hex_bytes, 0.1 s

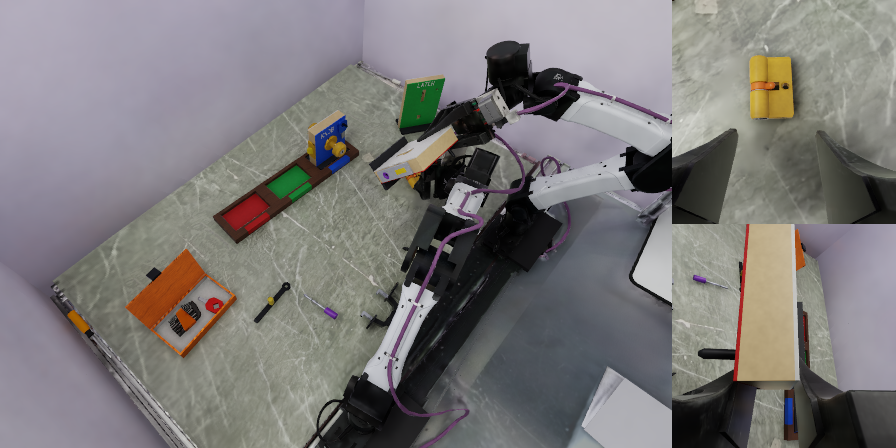R 184 611 575, -81 21 -55, -55 -63 55, 30. L 253 889 705, -35 51 79, 93 11 34, 69. Camera 939, 0 84 54, 100 0 0

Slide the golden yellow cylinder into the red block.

800800800800800800FFF8038047FB80A80B7FC3C9
